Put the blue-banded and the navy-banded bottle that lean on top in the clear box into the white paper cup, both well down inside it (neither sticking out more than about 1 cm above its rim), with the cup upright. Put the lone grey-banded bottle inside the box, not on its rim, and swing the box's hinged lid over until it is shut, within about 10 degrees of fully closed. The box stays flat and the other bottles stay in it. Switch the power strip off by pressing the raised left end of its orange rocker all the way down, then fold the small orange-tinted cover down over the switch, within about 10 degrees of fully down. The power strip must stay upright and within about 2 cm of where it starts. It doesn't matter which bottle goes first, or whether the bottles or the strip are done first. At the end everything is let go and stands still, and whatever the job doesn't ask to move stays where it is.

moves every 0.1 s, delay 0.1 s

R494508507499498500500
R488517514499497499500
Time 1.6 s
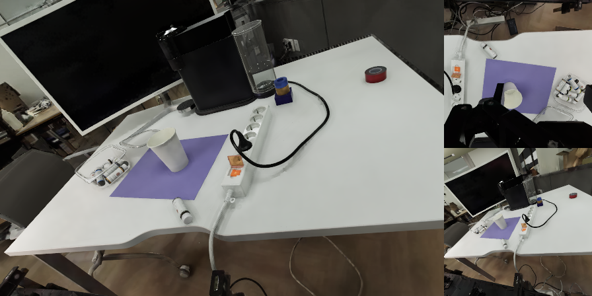C532 R414472333488599501403488521089e384420220

R482526522498495499493
R476533528497494498493
R473536530497494499494
R479526523498496500500
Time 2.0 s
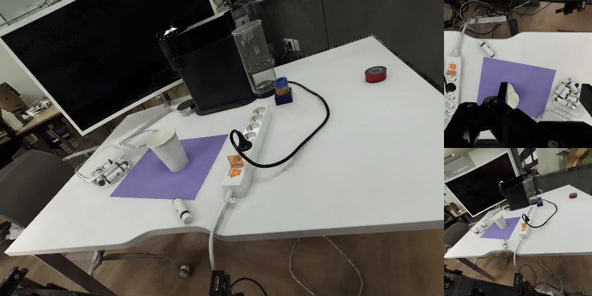C532 R410479338490599498402490516082e386418223

R478525523498496501496
R477525524499496501500
R474528527499495501500
R478523522499496500500
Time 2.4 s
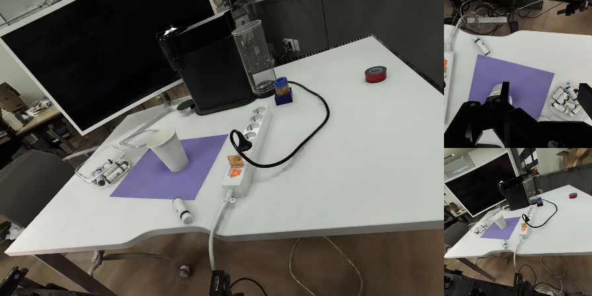C532 R404487344492600495401492510078e387414230

R477525522498496500495
R476526524498496501495
R473530528498496501500
R478523523499497501500
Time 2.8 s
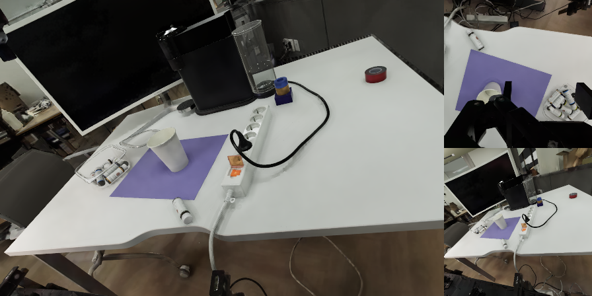C532 R399495350494599492400494504073e388412237

R477525524499497501500
R476525525498497501500
R473527529498496501500
R477520524498497501500
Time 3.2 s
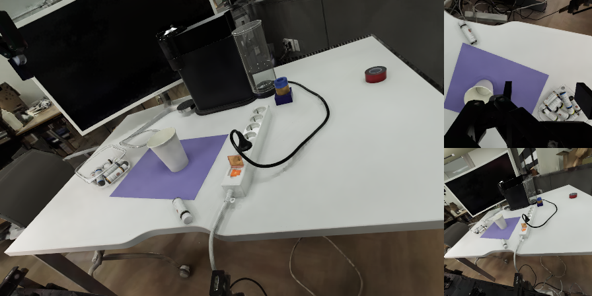C532 R393504356495599490400495500073e389409246

R476521527498497501491
R475522529498497501491
R473525532498496500492
R477519526498497500500
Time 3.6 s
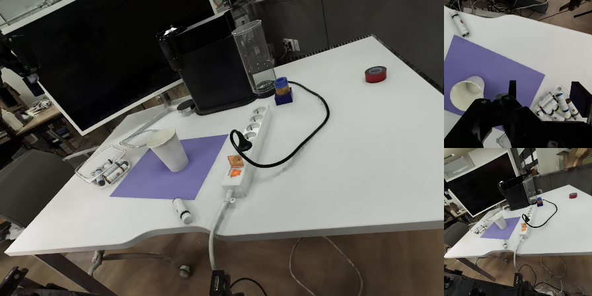C532 R388512362497599488400496495064e389408256

R477522528498496500500
R478523529498496500500
R477526532498495499500
R481520527498496499500
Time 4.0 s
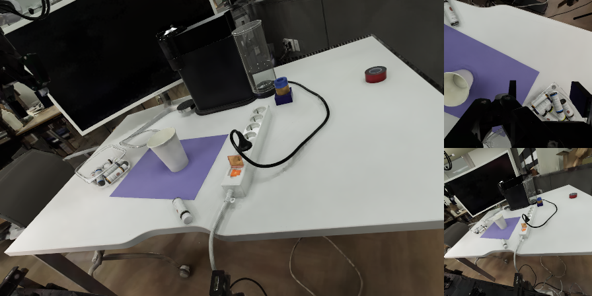C532 R381520368497599485401496490064e389408267

R481523528498496499491
R482524530498496498491
R480527533498495497492
R484521527498496497500
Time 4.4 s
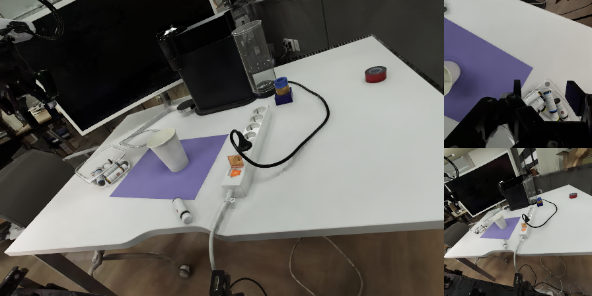C532 R375527375498598483401495485055e389410278

R483523529498495497500
R482525530498495497500
R480528533498494497500
R484522528499496497500
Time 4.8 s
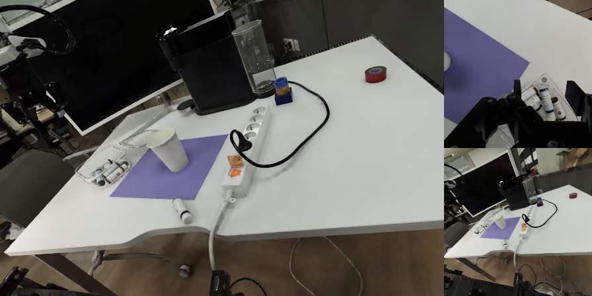C532 R370535381500598480402496480055e388413289

R482524529499495497492
R482525531499495497492
R479528534499494497492
R483522528499496498500
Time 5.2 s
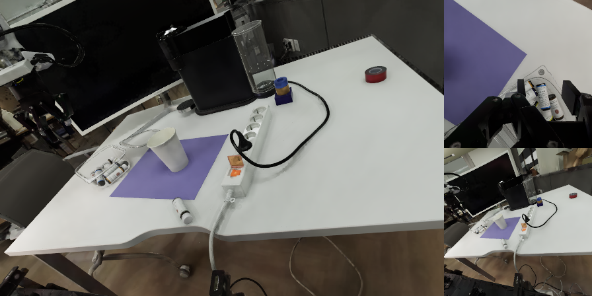C532 R364543387503598478403497475047e387418300

R481524529498496498495
R481526531498495497495
R479528533498494497500
R483521527498495497500
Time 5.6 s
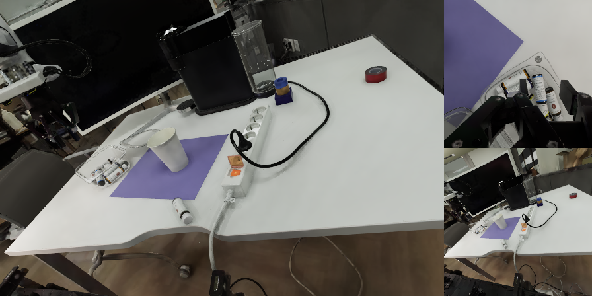C532 R359551394505597477405498470042e385425310

R482523527498496497500
R482524528497495497500
R481525530497495497500
R484520526498496497500
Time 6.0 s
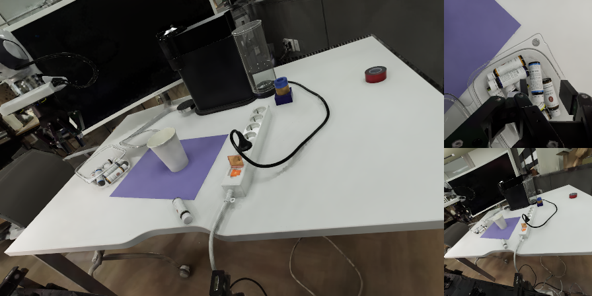C532 R353559400507597475406498465042e382433319

R485520525498496497492
R488517522498496497492
R490514521498496497493
R491511519499497498500
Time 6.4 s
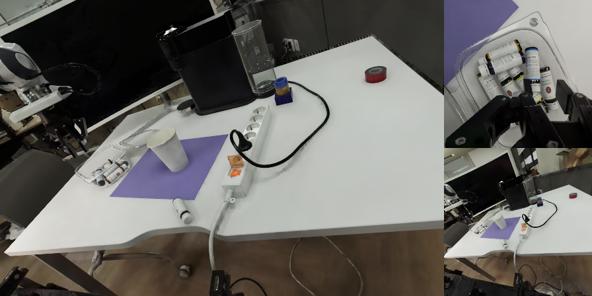C532 R348566405510596474408499461034e379441326

R493509517499497498500
R495507514499497498500
R497504512499497498500
R497503511499497498500
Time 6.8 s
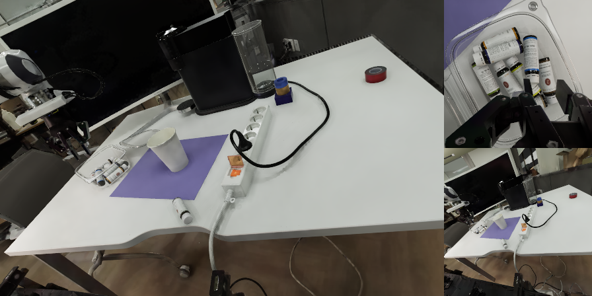C532 R345570409510596473408499460034e377447329

R497503511499497498500
R497503511499497498500
R498503510499497498500
R500501508500497498500
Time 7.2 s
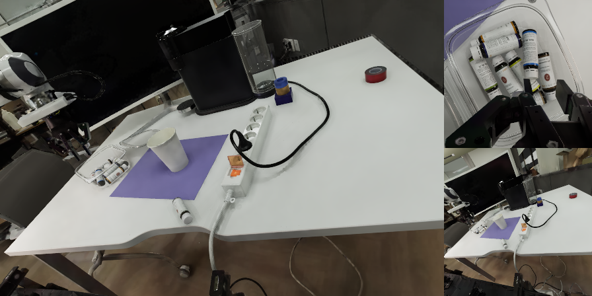C532 R343571410511595472409499459034e376450331

R501500507500497498500
R502498505
R503497505
R503496504
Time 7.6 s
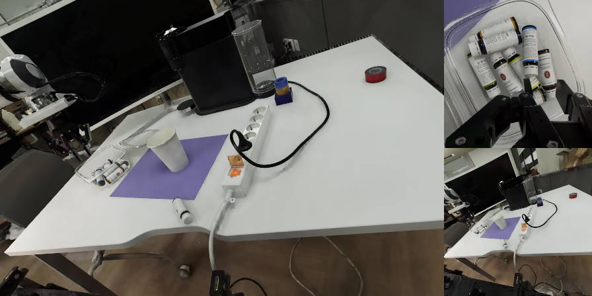C532 R343572411511595472409499458034e376452331

R503496504
R502497504
R501499503
hold
